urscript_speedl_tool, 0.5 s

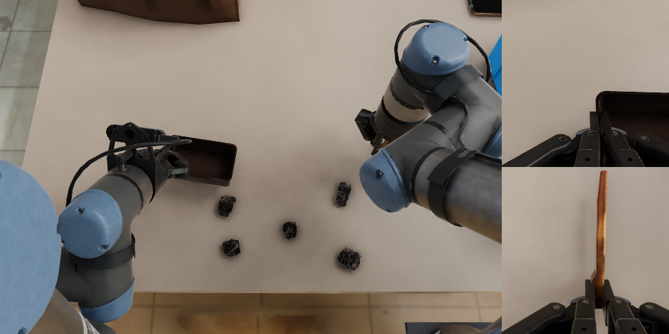R 243 802 387, 0 100 0, 83 0 -56, 9. L -159 779 374, 16 71 69, 98 -7 -16, 3. Camera 854, 0 92 40, 100 0 0

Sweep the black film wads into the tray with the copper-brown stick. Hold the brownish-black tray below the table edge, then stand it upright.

speedl(in_tool([-0.101, 0.060, 0.003, 0.00, 0.00, -0.83]), a=5) # right
rq_move(255) # right
speedl(in_tool([-0.146, 0.199, -0.126, 0.10, 0.01, -0.09]), a=5) # left
rq_move(255) # left
